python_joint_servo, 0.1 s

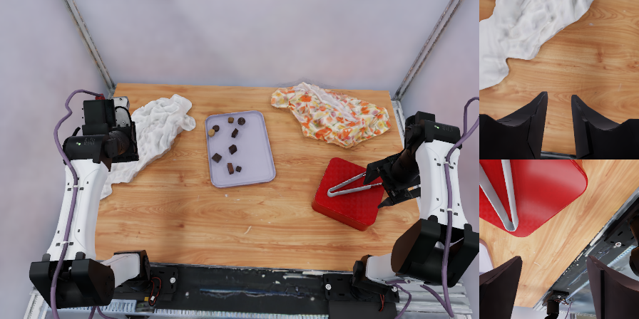R joints -15 81 78 -86 0 55, 210 -328 192, 1 0 -100, -93 -36 -1, 68. L joints 5 67 71 -53 -1 -1, 287 334 239, 64 7 -77, 12 -99 0, 23. Camera -168 14 976, 51 3 -86, 4 -100 -1
right.servo_j([-0.257, 1.415, 1.354, -1.502, -0.002, 0.952])
right.gripper.move(0.068)
left.servo_j([0.090, 1.176, 1.235, -0.933, -0.014, -0.016])
left.gripper.move(0.023)

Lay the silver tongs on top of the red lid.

right.servo_j([-0.256, 1.408, 1.356, -1.504, -0.002, 0.952])
right.gripper.move(0.069)
left.gripper.move(0.022)
